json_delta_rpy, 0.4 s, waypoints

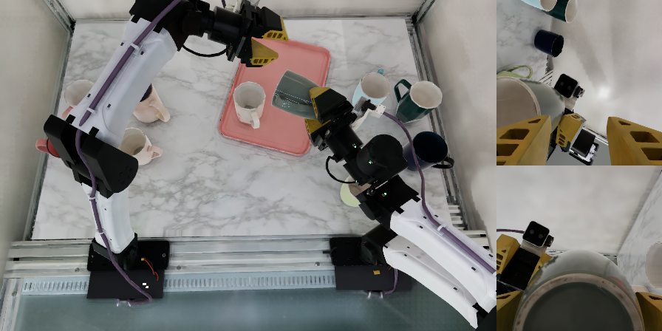R 288 -130 255, 85 52 2, 5 -5 -100, 74. L 367 -61 329, -6 -92 -39, 21 -39 90, 37. Camera -34 7 810, 32 -1 -95, -2 -100 0

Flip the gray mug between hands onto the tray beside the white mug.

{"right": {"position": {"x": -6.7, "y": -7.2, "z": 38.4}, "rotation": {"roll": 8.5, "pitch": -5.4, "yaw": -3.3}, "grip": 0.37}, "left": {"position": {"x": -9.1, "y": -1.0, "z": 24.9}, "rotation": {"roll": -3.7, "pitch": -1.9, "yaw": -1.0}, "grip": 0.41}}
